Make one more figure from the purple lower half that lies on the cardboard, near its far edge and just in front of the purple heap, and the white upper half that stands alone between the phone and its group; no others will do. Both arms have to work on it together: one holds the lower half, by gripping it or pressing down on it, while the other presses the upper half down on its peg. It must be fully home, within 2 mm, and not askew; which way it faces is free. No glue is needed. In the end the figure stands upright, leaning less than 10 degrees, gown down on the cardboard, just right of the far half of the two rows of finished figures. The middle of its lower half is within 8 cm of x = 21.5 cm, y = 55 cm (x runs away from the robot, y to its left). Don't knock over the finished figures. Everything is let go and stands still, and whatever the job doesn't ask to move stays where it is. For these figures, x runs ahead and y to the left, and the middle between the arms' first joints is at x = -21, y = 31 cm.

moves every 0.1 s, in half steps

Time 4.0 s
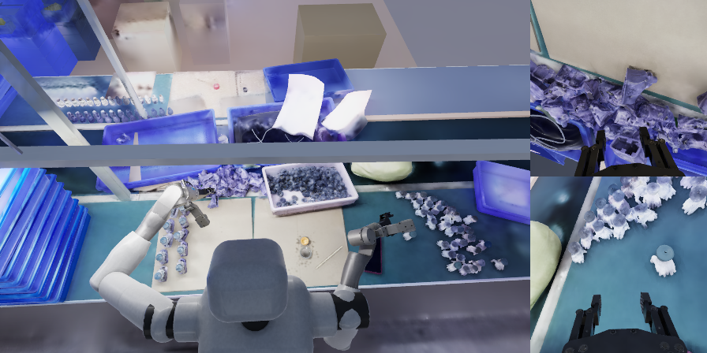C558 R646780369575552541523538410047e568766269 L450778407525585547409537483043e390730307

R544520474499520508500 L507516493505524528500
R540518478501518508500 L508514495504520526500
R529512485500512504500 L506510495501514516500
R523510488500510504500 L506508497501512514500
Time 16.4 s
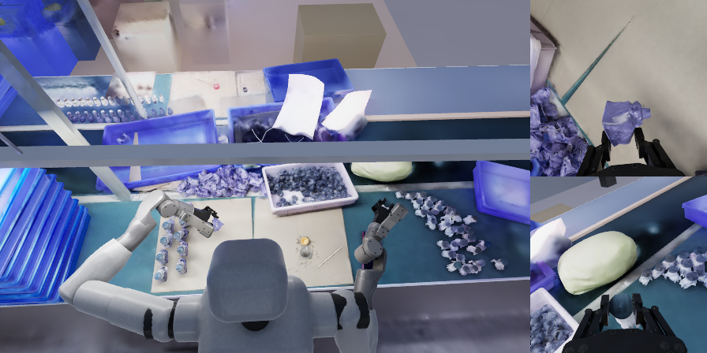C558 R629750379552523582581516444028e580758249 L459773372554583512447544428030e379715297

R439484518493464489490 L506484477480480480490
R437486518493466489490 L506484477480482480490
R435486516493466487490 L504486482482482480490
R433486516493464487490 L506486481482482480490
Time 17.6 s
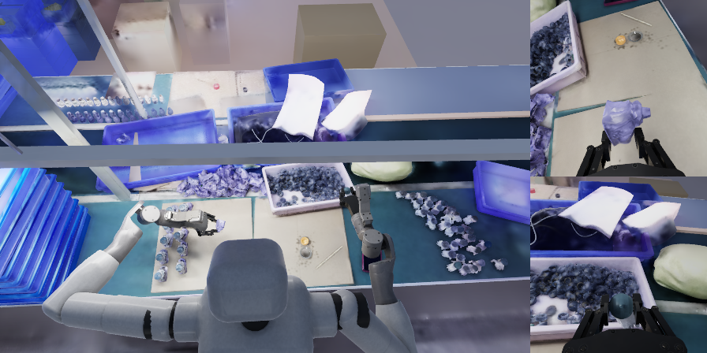C558 R587741390491533594599490512028e606742251 L465762362584554506496516401030e375711287

R429484515493470491490 L508492495478484480490
R433486514493472491490 L506494497478484480490
R433488514493474491490 L506496499478486480490
R433488514493474491490 L508496501478486480490
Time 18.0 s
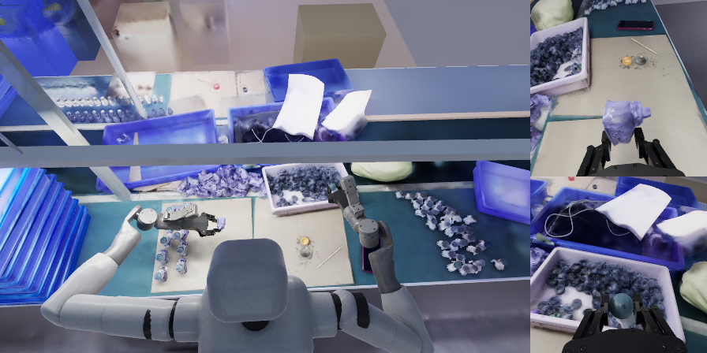C558 R573739392475539589593485533028e614737261 L467760362591541508508500400030e375711285

R431488515491474491490 L510496503476486480490
R433488514491474491490 L510496503476486480490
R433486512493474493490 L509498505480488482490
R433486512493476493490 L506500503483490486490
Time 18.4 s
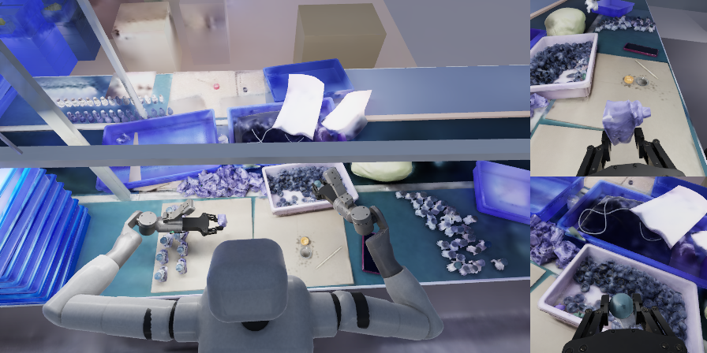C558 R558737394461546580584483551028e621730274 L469758363595529511517483403030e375712285

R435488512493478493490 L506500503483490488490
R433486512493478493490 L509500505483492488490
R431484513493476493490 L509500507483492486490
R433482512495478492490 L509498507483490486490
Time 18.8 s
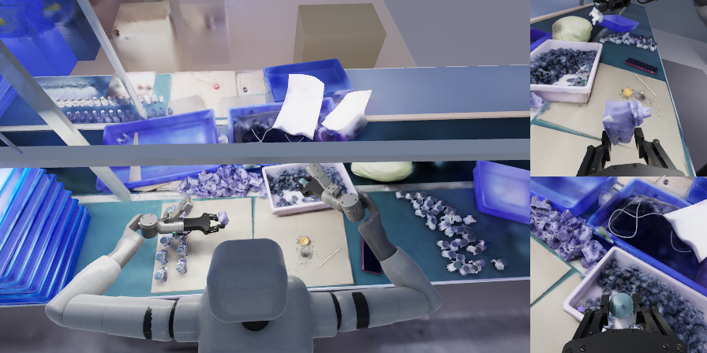C558 R544735396451553569574482565028e622725289 L470757364597521514520469407030e376714286

R437482514495480494490 L509500509481490486490
R431484513494478497490e485484576 L511498511476488482490
R433484512493480495490e481478576 L512498517474488480490
R433484510493480495490 L511500515474488482490
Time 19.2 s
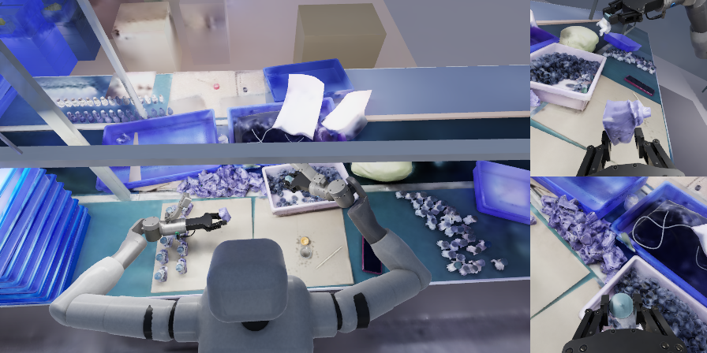C558 R530733397444559558562484577028e618723304 L472755367597511520523451416030e376717286

R431484511494480497490 L512500519474488482490
R431488511494482497490 L512502519474488480490
R431488511494482497490 L512502521474488482490
R430488509494482497490e470462563 L514502521472488483490
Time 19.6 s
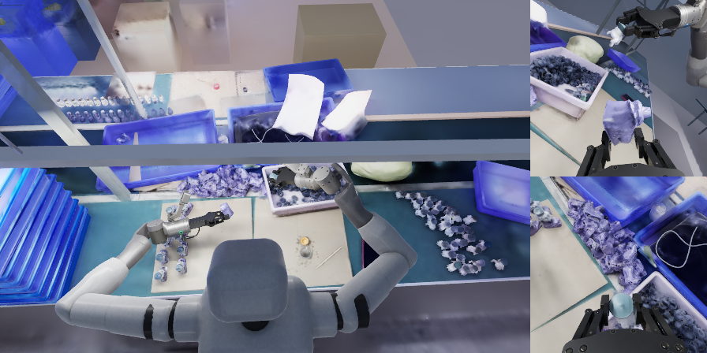C558 R515731398437563546550487586028e610720318 L475755372596502528522433429030e378720288

R433490510494482497490e469458559 L514500525472488483490
R433490510494482497490 L512502525472488485490
R430490509492484497490 L513502527474488484490
R430490509494484499490 L515502529474488482490
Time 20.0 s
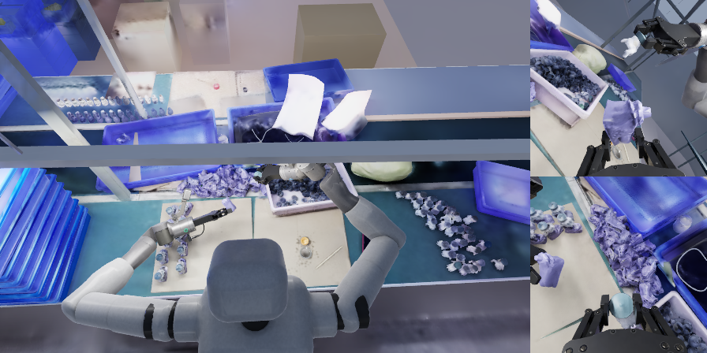C558 R501729399433566534538491592028e602713329 L477754378593497537518418446030e379724289

R432490508494484499490 L515502531472490485490
R432492508492484499490e454456544 L513502531472490485490
R432492508494484499490e452454541 L513498535472488485490
R434494508494486497490 L514500537473488486490
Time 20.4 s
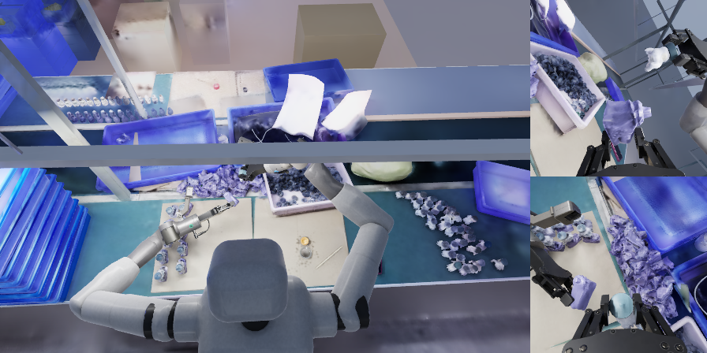C558 R486727400431568522527496596028e592706338 L480755385589495545512406467030e382728291

R436496506494486499490 L513502535475490488490
R444496507496488500490 L513500531477490488490
R463498508496494500490 L510498525483494492490
R474508504498496500490 L510498523485494493490
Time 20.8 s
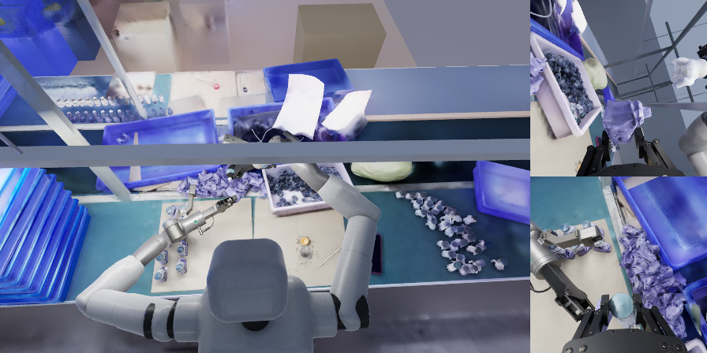C558 R476727401429569515519499598028e583702343 L482755390586497551506402483030e384731293

R480518504498496500490e485488507 L509498529483492492490
R484520501e488488505 L508498525485494493490
R492514505500498498490 L505498516492496497490
R496512502 L503498514494496497490e512522495
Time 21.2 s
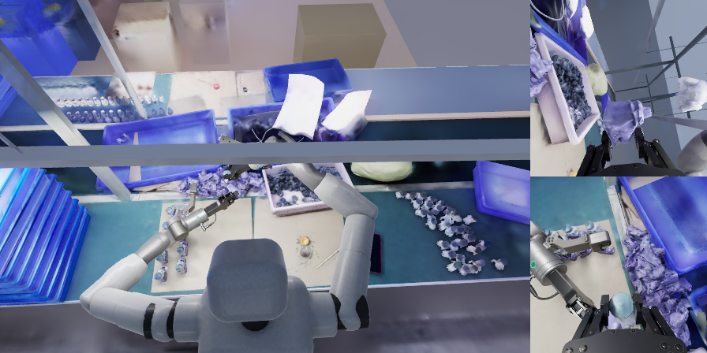C558 R473729401429569512517500599028e581701344 L483755395583499555503400492030e385733294

R500514504 L505498514492496497490e514526495
R502518502 L505500512491496495490
R502520502 L505500510493498495490
R502520502 L505502512492498497490
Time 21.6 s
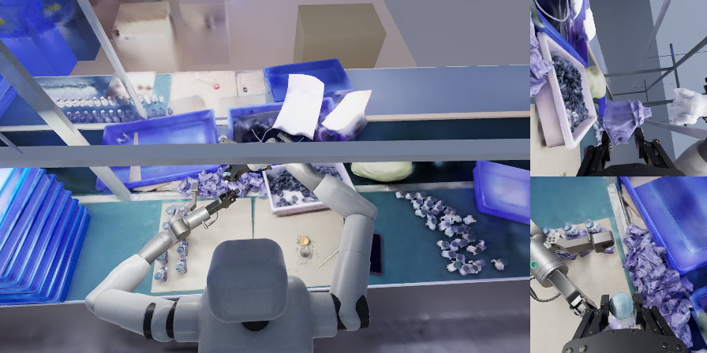C558 R473732401429569512516500599028e581702344 L484756397582500557500400499030e387736293

R502514504 L501502510494498499490
R502508502 L501496506e509516493
R502504502 Le509516491
R502504502
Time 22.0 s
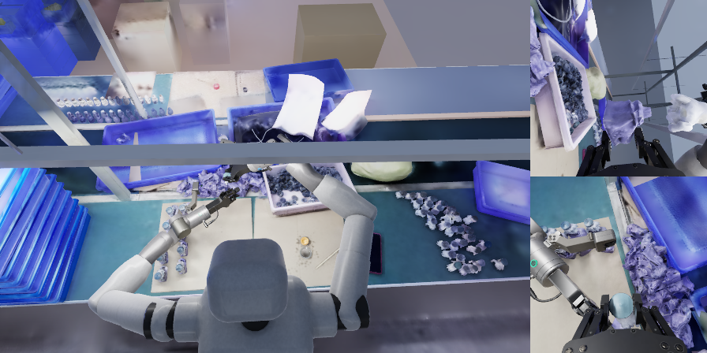C558 R473733401429569512516500599028e581702344 L484755398582500557500400500030e388738293

R502502502
R502502504
R502502502
hold
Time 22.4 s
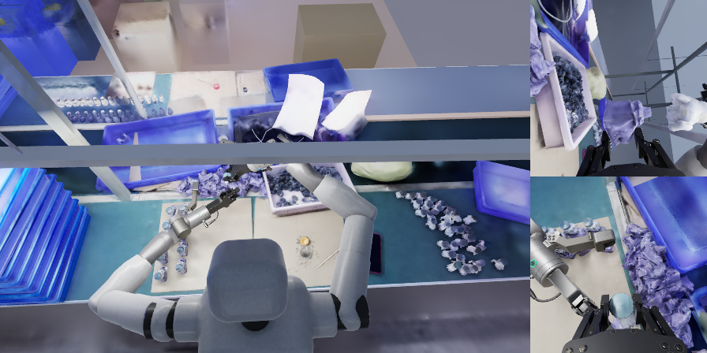C558 R473733401429569512517500599028e581702344 L484755398582500557500400500030e388738293

hold
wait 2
R500506502499504492490
R500512504499508484490
R494512503500508480490
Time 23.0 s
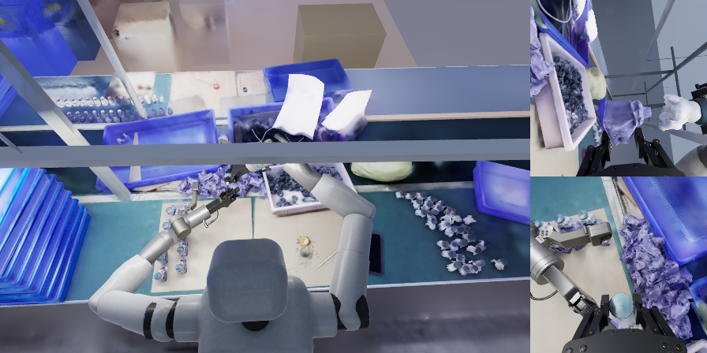C558 R474736402435575514521499598028e579701344 L484755398582500557500400500030e388738293

R496514504500510480490
R496514504500508484490
R498516502501504488490e486478505
R500516502501500494490e496480502
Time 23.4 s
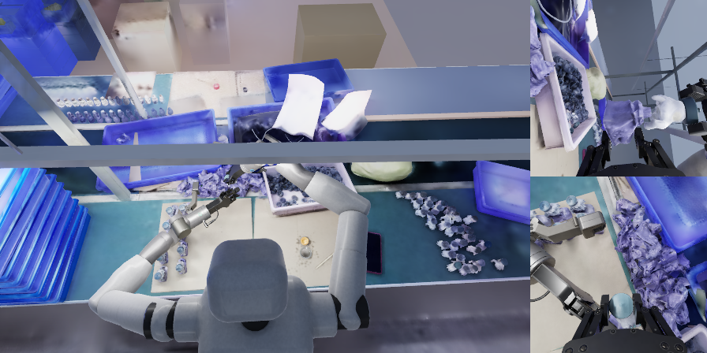C558 R473739402444581517525497597028e575697346 L484755398582500557500400500030e388738293

R502516502502496498490
R504518500498490500490
R506516501496486500490
R506510501498492498490
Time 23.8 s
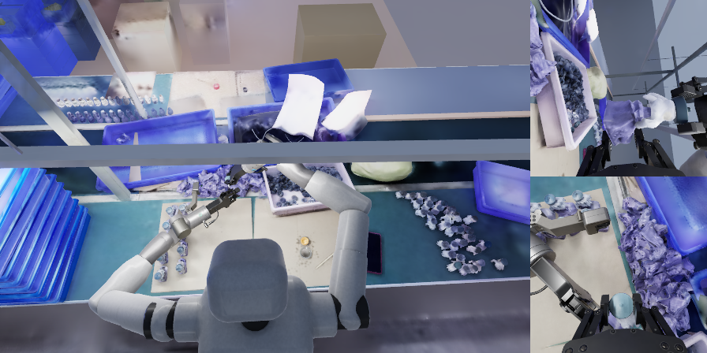C558 R474742402442581512518498598028e575695346 L484756398582500557500400500029e389738293

R506512501500490496490
R504516498498484498490e490480503
R504516500498490498490
R506518499498492496490 L500494500
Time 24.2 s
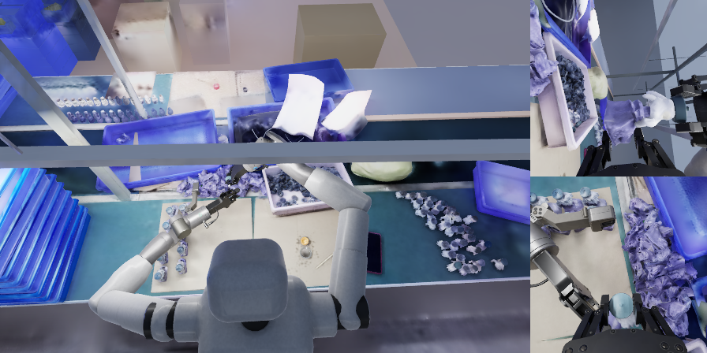C558 R474742402441580507509498600028e574692346 L484757398582501557500400501029e389738293

R508520499498488496490 L500494500
R508518499498492496490 L500494500
R506516501 L500494500
R506514499 L500494502
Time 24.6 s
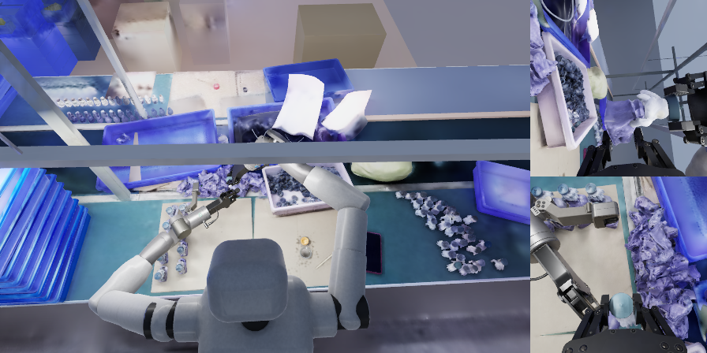C558 R474743402441581504505499600027e573692346 L484756397582500557500400501028e388738293

R504512498
R504512498
R504510498
R504510498
R502512498
R502512498
R504512498
R504512498
R504512498
R504512498
R502504500
R502498502500500500490 L498498502
L498500500500500500515
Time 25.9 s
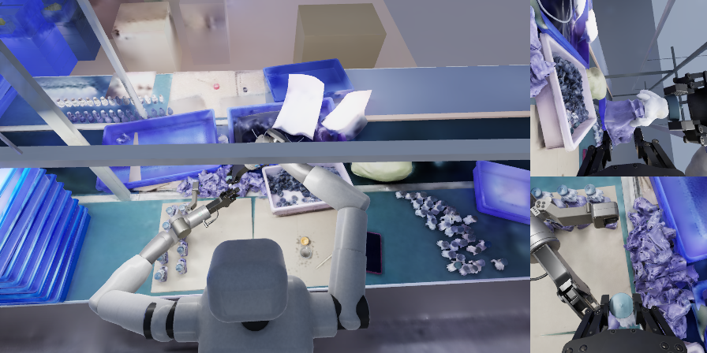C558 R474742403441580504505499600027e573691346 L484755398582500557500400500028e389738293

R502504498 L500502500498500500515e503508494
R502506498 L500504498498500500512e503508494
R502506496 L500512496
R502504498 L500512496
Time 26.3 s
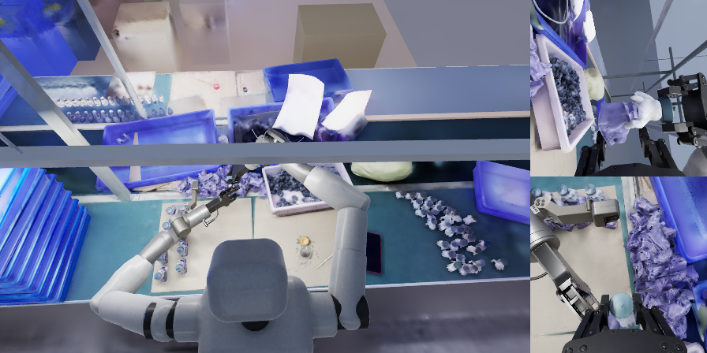C558 R475743403441580504505499600027e573691346 L484754398582499558499400500042e389739293

L500512498
L500510498
L500506498
L502504498
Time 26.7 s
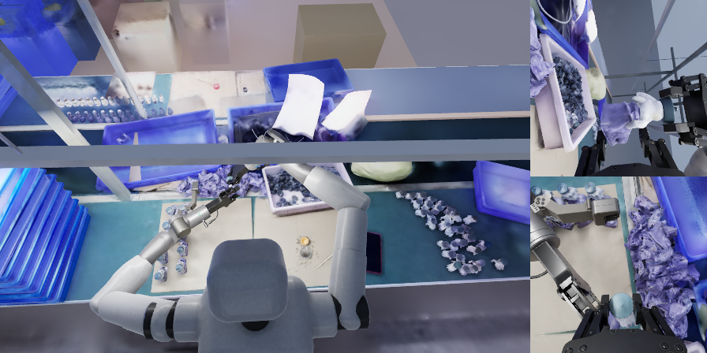C558 R475743403441581504505499600027e573692346 L484755398582500558500400500042e389739292

L487502489
L474500480
L457500472
L449500467e478480456
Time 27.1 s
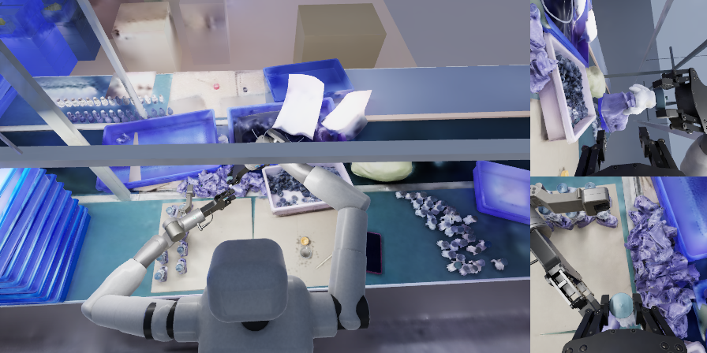C558 R475743403441581504505499600027e573692346 L478755394582500557500400500042e385735288

R498500500 L441500473502500504500e480482458
L436496480
R491508495500502500490 L433492492507500505500
R485516491500504502490 L432490500509500507500
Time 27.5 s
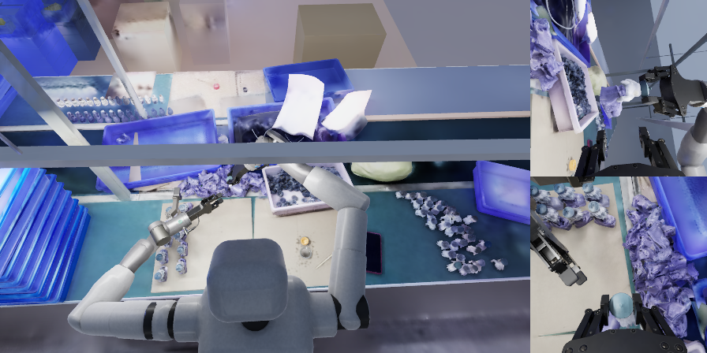C558 R474744403441581505506498600027e573693346 L465753390582500557502400496042e381730282

R470528481498504504490 L429488509507500507500
R464536477498506504490 L427488509507500507500e493488489
R457542472498506504490 L427486511509500507500e497494490
R455544468498504504490 L427486511509500505500
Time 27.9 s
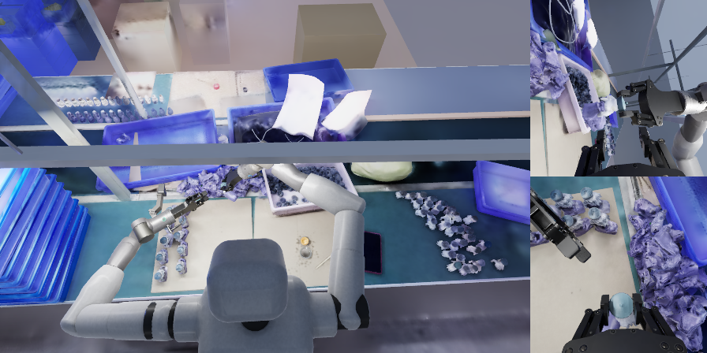C558 R467752399440579508512498599027e572699346 L451751391583500556507401491042e379727281

R453546468498506504490 L427486511509500507500
R453546468500506504490 L427484513511500507500
R453546466498506504490 L427482513511500507500
R455546468498506504490 L427482513509498507500
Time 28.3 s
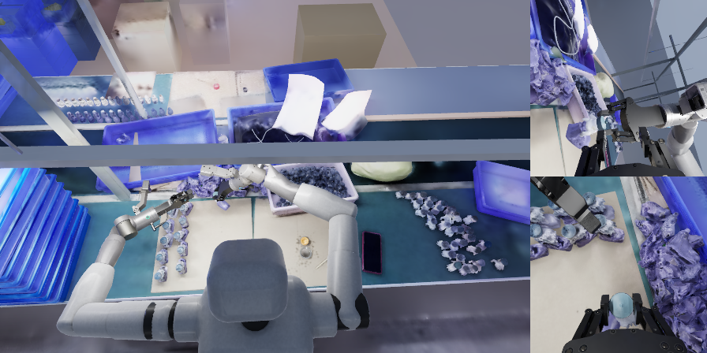C558 R458761395439578513518498598027e568709346 L437748393584501555512402484042e378724281

R453546468498506504490 L429480513509498507500
R453546468498506504490 L433482510509500507500
R455546468498506504490 L443484509507500505500
R457546470498506504490 L453486508506500503500
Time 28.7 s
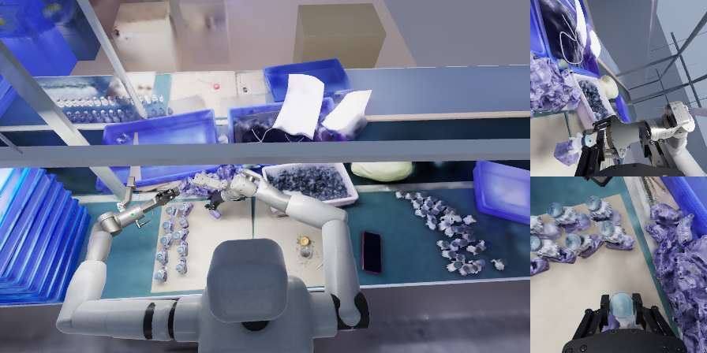C558 R450771390438577516523498597027e563718344 L424746394584502554516404479042e378723283

R474528478 L474490506
R480526484 L492494505
R483530492500502502490
R487530489
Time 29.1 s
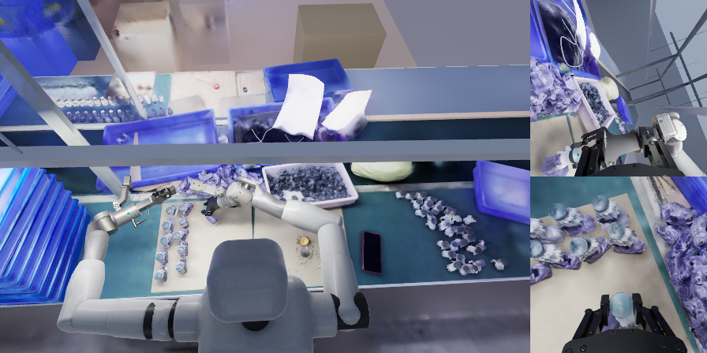C558 R446776387437576517524499597027e561722343 L422745395584502555517404478042e378723284

R493528493
R496524498 Le494486503
R498524498 Le494484503
R498520498500502502490
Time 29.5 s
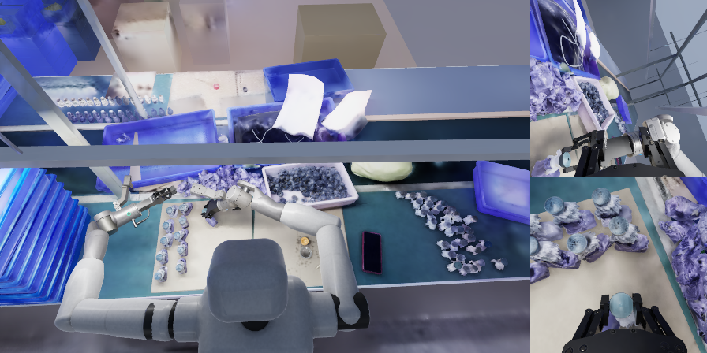C558 R445781387437576517525499597027e560724342 L422745395584502554516404478042e378721284

R498512498
R498512498e500494502
R498512500e498492504
R502516502
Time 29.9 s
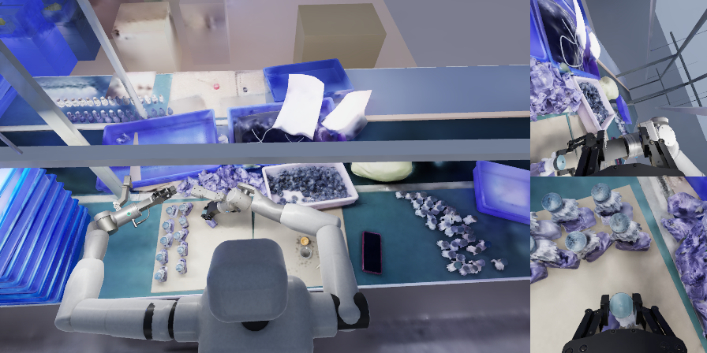C558 R445784387436575517525499597027e560724342 L422745395584502555516404478042e377721284

R502512500
R500508500
hold
hold
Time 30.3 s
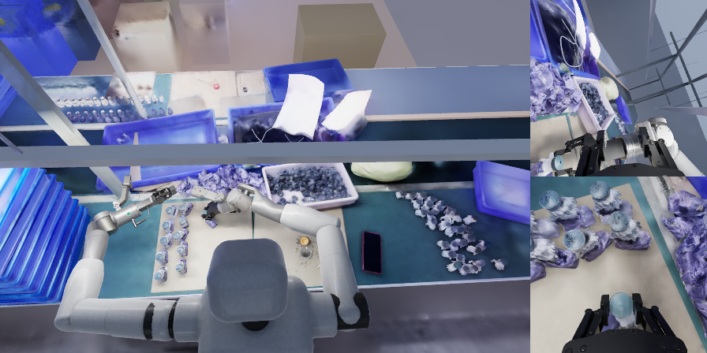C558 R445784387436575517525499597027e560725342 L422745395584502555516404478042e377721284

hold
R500502500500500500525
R500502500500500498525
R500502500500500498520
R498498498500500500505
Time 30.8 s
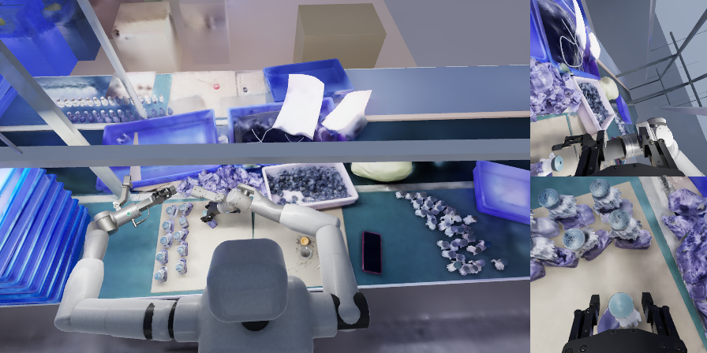C558 R445785387437576517525499597051e559724342 L422745395584502555516404478042e377721284

hold
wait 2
R508488497
R516476497
R526462498
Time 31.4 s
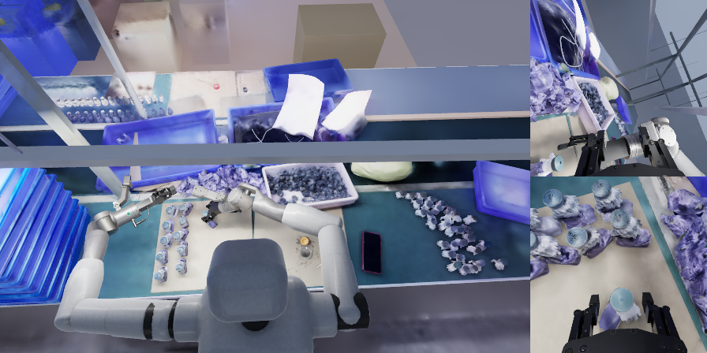C558 R447782386437576517525499597052e562724342 L422745395584502555516404478042e377721284

R530452495
R533440493
R535432493
R535428493
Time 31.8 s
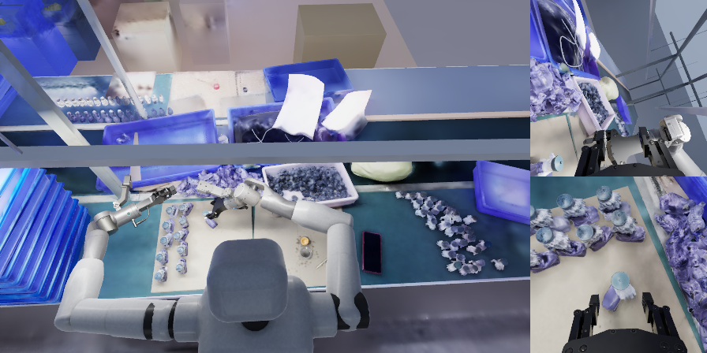C558 R454770384437576517525500597052e570720342 L422745395584502555516404478042e377721284

R535428493
R530438495
R526448498e530464503
R514470499e518472504
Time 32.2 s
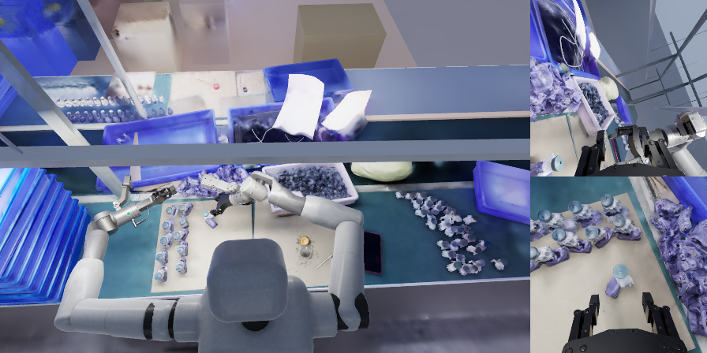C558 R460759382437575517525500597052e576715343 L422745395584502555516404478042e377721284

R506490503
hold
hold
hold
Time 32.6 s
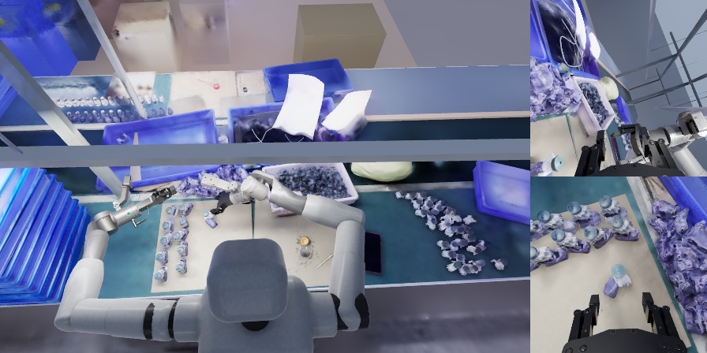C558 R460758382437575517525499597052e576714343 L422745395584502555516404478042e377721284

hold
hold
hold
hold
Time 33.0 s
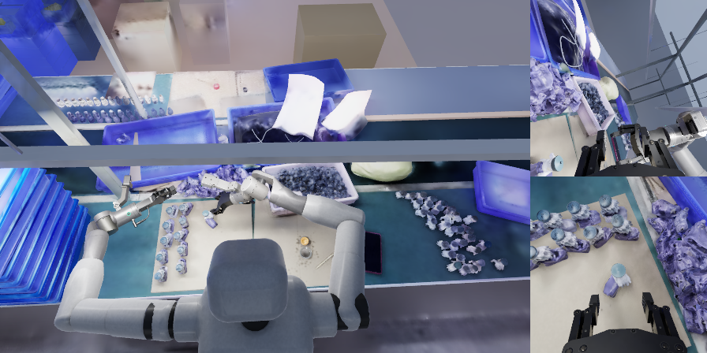C558 R460758383437576517525499597052e577714343 L422745395584502555516404478042e377721284

hold
hold
hold
hold
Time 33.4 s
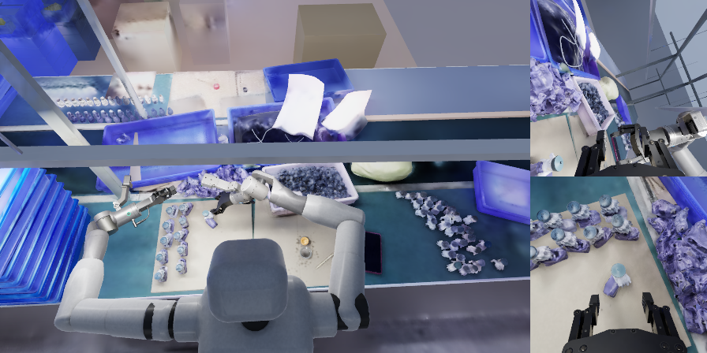C558 R460758382437576517525499597052e577714343 L422745395584502555516404478042e377721284

done
